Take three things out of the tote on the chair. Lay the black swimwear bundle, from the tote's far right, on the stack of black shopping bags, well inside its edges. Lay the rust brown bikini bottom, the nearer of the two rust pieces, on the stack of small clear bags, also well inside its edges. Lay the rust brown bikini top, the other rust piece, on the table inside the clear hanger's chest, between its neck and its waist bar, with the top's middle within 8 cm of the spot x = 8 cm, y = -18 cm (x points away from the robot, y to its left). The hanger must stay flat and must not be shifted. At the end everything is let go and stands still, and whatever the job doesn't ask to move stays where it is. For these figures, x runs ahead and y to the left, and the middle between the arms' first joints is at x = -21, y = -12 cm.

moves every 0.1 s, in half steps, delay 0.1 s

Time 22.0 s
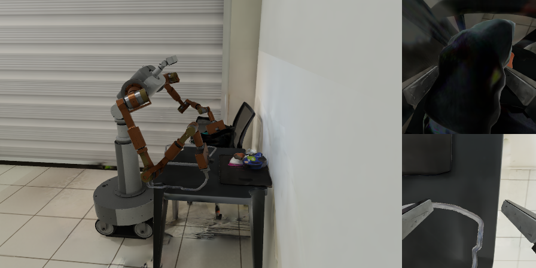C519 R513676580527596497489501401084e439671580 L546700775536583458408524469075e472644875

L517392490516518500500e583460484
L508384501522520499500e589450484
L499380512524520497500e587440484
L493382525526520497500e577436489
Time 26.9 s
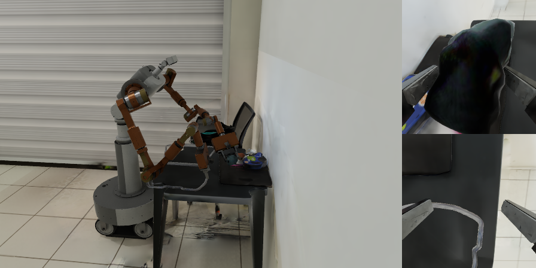C519 R513676580527596497489501401084e439671580 L551674620533570436406520474075e493627744

L505522493502502500500
L506524495e503482490
L505522493e503484492
L508522497
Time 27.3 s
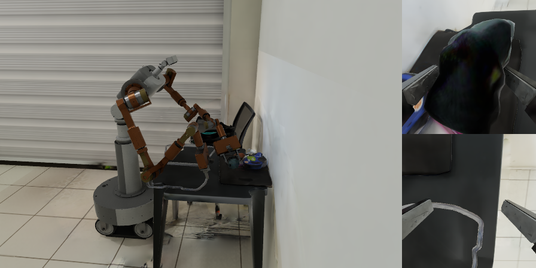C519 R513676580527596497489501401084e439671580 L553679620533571437406521475075e493624742

L504522498
L500524498
L500524500
L500516500
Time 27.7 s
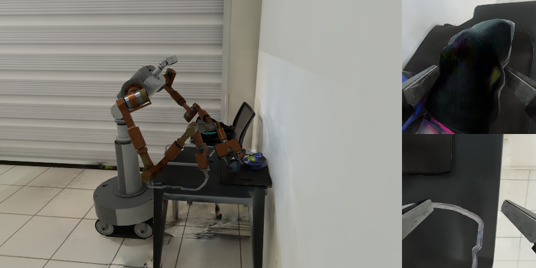C519 R513676580527596497489501401084e439671580 L555684620533571437406521474075e491623740

L500510500
L500510500
L502512500
L502506500
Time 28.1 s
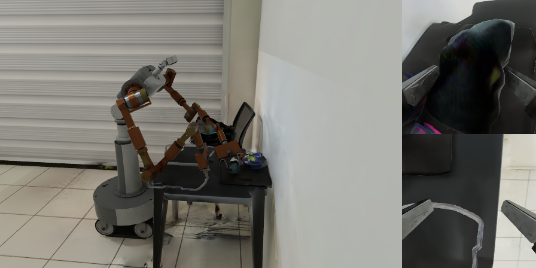C519 R513676580527596497489501401084e439671580 L555687620533571437406521474075e491622739

hold
L500500502500500500514
L500500502500500500510
L500500500
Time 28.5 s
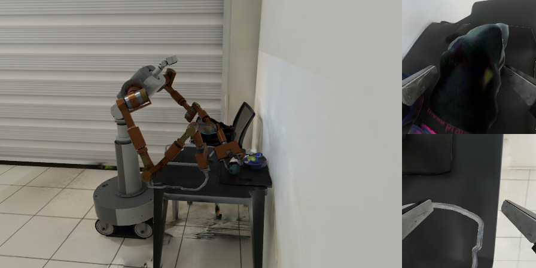C519 R513676580527596497489501401084e439671580 L554687619532570437406521475082e491621739

L500498500
L497490506
L494484515
L494482517e545500541
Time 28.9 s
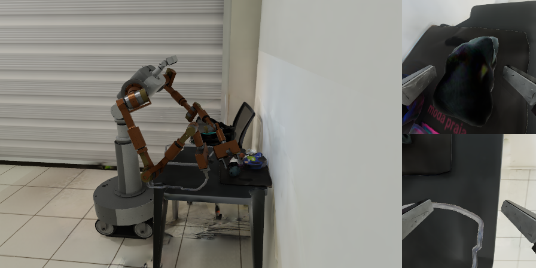C519 R513676580527596497489501401084e439671580 L553686619532570437405521475084e493622740

L496482515e540492534
L497482512
L501476506
L500476502
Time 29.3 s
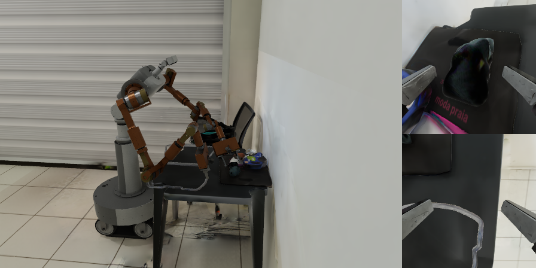C519 R513676580527596497489501401084e439671580 L552681622532570437406521475084e500621747

L500474502
L500474502
L500474500e519478506
L500486500e515482504
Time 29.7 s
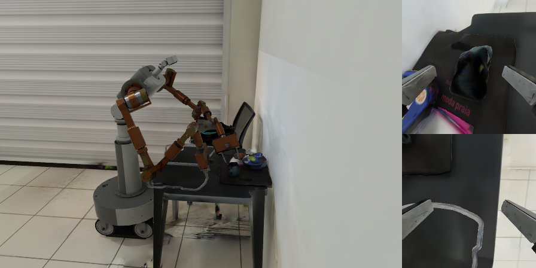C519 R513676580527596497489501401084e439671580 L552676622533571437406521475084e503620749

L502496502
hold
hold
hold
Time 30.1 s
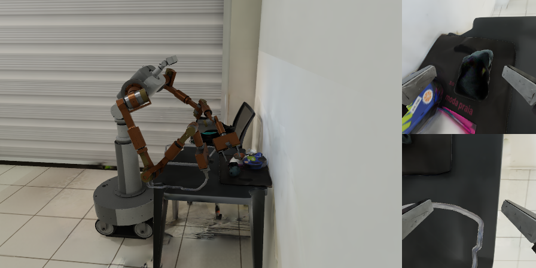C519 R513676580527596497489501401084e439671580 L553674622533570437406522475084e505617749

L500500504e502502504
L500504520503498506500e510504515
L499508542504496514500e522508534
L499504563504494520500e532514553
L499500581507494523500e536518566
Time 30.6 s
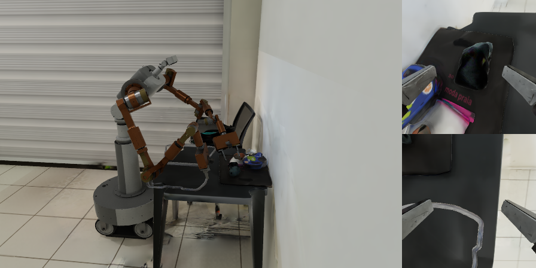C519 R513676580527596497489501401084e439671580 L552675628529573439405516474084e508619755

L497488597507496525500e542518582
L495476615505496526500e544520600
L495462633505498524500e541520612
L495448648506500521500e536518619
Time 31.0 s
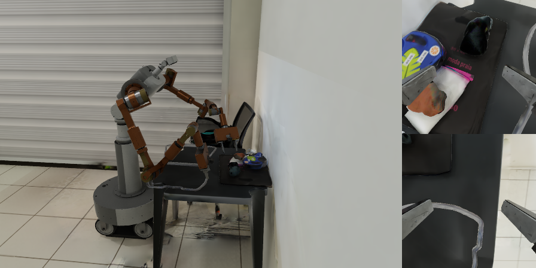C519 R513676580527596497489501401084e439671580 L551671651516581443404499471084e517622773

L492434660506502517500e529514626
L488424675506504513500e521512632
L485420685507504507500e514508635
L482420689508506501500e505502632
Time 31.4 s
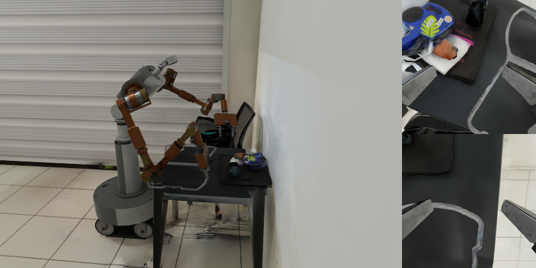C519 R513676580527596497489501401084e439671580 L547656686504585447405488473084e522625800

L476426690510508497500e497500629
L473434686511506493500e490496622
L470442677511504489500e485494612
L470452660513504486500e481492599
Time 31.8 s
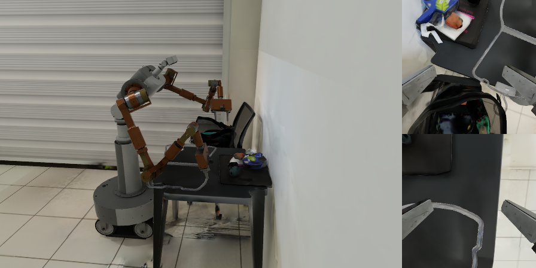C519 R513676580527596497489501401084e439671580 L541640727504588453403493477084e522625826

L472464638515504486500e483488582
L475472612513504488500e483490564
L481480581509502491500e485494548
L489490546505500493500e491496529
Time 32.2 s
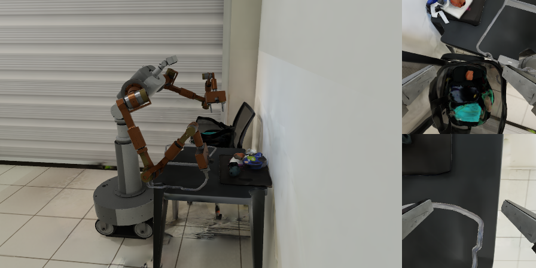C519 R513676580527596497489501401084e439671580 L536633752510591461402502480084e519623842

L496496519e495498513
hold
hold
hold
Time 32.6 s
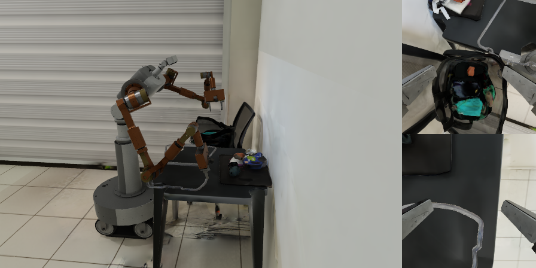C519 R513676580527596497489501401084e439671580 L534632758513592463402506480084e517623846

hold
L506518497498500502500e493510505
L517566492498500504500e474530515
L527628493503500506500e451550530
L527684503507500507500e432564540
L515722524511502505500e415568548
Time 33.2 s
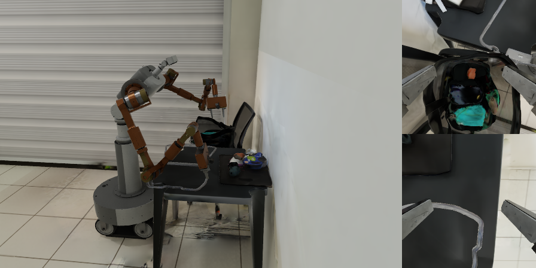C519 R513676580527596497489501401084e439671580 L538651756510592463402503481084e510630850

L498736549514508500500e407560553
L479722565516512498500e411546550
L467680566516512498500e428532540
L471610546512508499500e455518525
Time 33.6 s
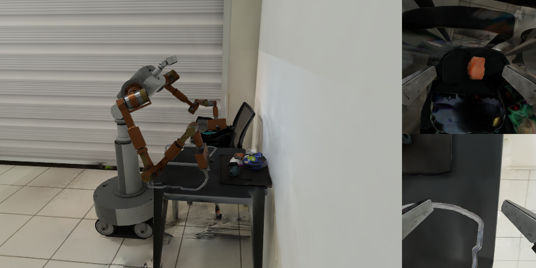C519 R513676580527596497489501401084e439671580 L538698766509595472401505488084e493642860

L486542520e481506510
L498506502
hold
hold
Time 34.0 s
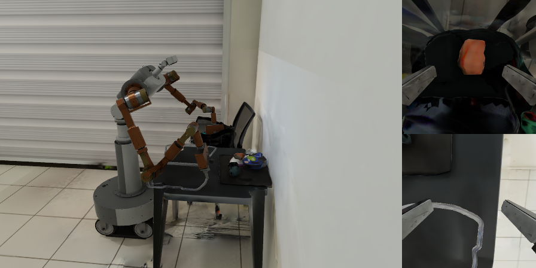C519 R513676580527596497489501401084e439671580 L535708771508597475401506490084e488644862

hold
L500512498
L502524496
L502526496
L500526496
L499526494
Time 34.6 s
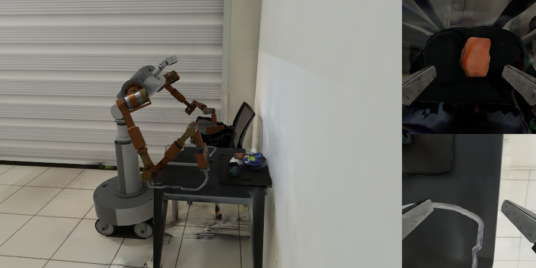C519 R513676580527596497489501401084e439671580 L536711771509596475401507490084e488645862

L499526494
L499524494
L499522492
L499514494
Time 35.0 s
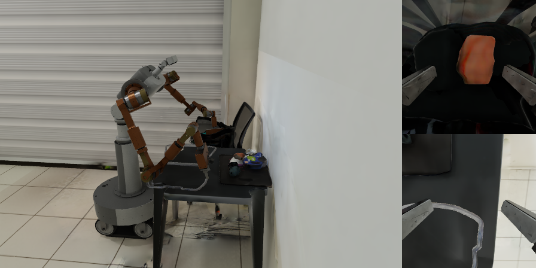C519 R513676580527596497489501401084e439671580 L537717769509596475401507490084e487646860

L500512496
L500516496
L500516496
L500514496
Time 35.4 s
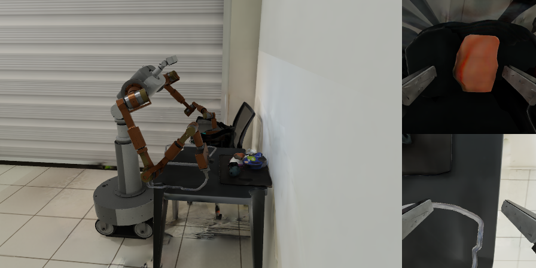C519 R513676580527596497489501401084e439671580 L537720768509596475401507490084e486648859

L500512498
L500510498
L500506498498500500494
L498502498498500500494
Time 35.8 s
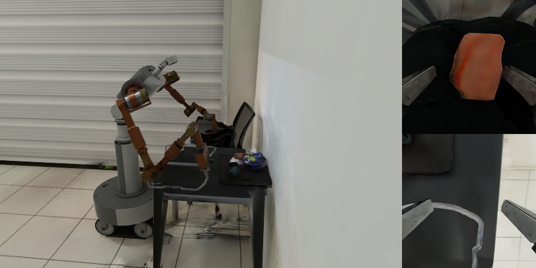C519 R513676580527596497489501401084e439671580 L537722768509596475401507490084e486648858

L498500500500500500488
L500500500500500500488
L500500500500500500488
L500500500500500500488
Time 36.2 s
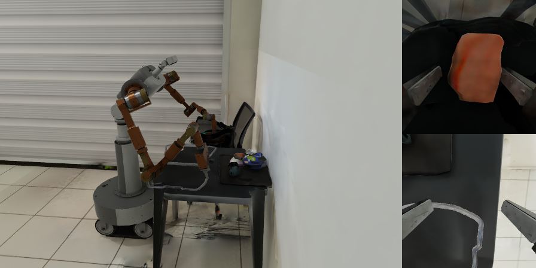C519 R513676580527596497489501401084e439671580 L536723768509596475401507490067e486648858

L500500500500500500488
L500500500500500500488
L500500500500500500488
L500500500500500500494
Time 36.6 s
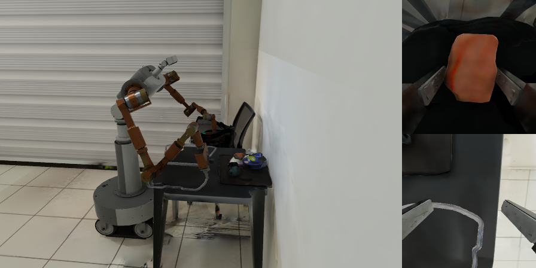C519 R513676580527596497489501401084e439671580 L536723768509596475401507490057e486648858

L500500500500500500494
L500490504500500500494
L499478508500500500504
L501474510
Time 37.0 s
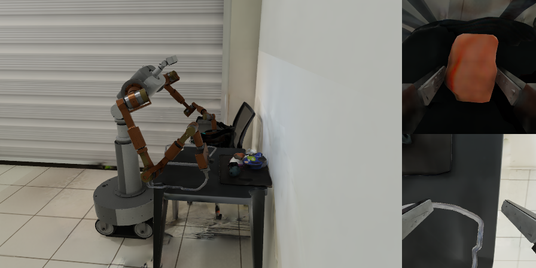C519 R513676580527596497489501401084e439671580 L536722768509596475401507490057e486648858

L501474510
L501486506
hold
hold
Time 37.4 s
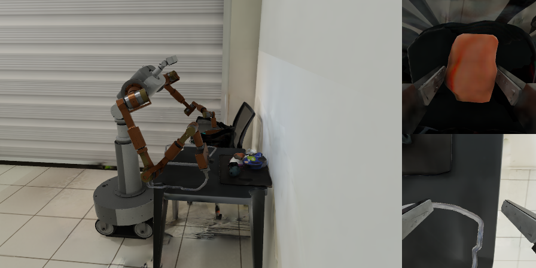C519 R513676580527596497489501401084e439671580 L536718769509596475401507491057e486647860

hold
L506482497e508494499
L523430491498498500500e532478496
L538366484498496500500e558458493
L541318485e576440491
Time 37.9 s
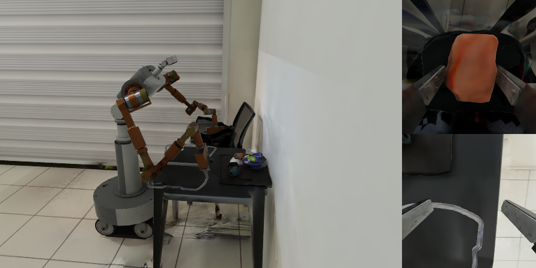C519 R513676580527596497489501401084e439671580 L538708768508596475401505489057e491643860

L532296498499500494500e578426495
L516298514503502492500e572418500
L501322526507504491500e563422501
L493362527505504491500e544436501
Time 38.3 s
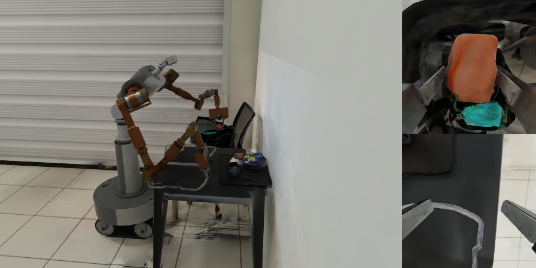C519 R513676580527596497489501401084e439671580 L543666769511596476401509490057e506629859

L494418521503502494500e525460503
L499468508e510484501
L500494500
hold
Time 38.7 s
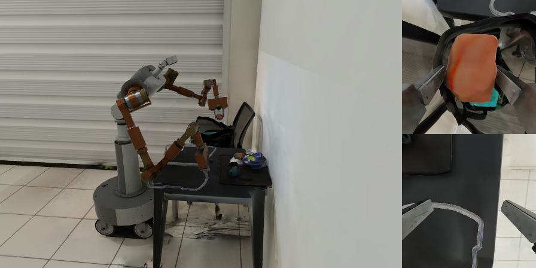C519 R513676580527596497489501401084e439671580 L542650772515596478401513491057e511621859

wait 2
L497504488e505502491
L491514455498498502500e515504470
L480526412495498507500e530504444
L465534373493500509500e541504415
